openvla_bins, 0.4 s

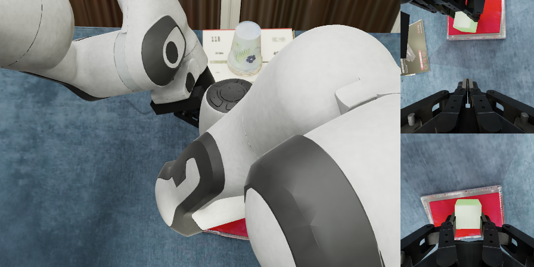R 43 129 962, 0 55 84, 93 30 -20, 32. L 36 -5 998, 40 68 62, -89 12 44, 1. Camera 911, 0 -55 -84

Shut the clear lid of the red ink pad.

133 119 114 128 128 128 1 128 128 128 128 128 128 0
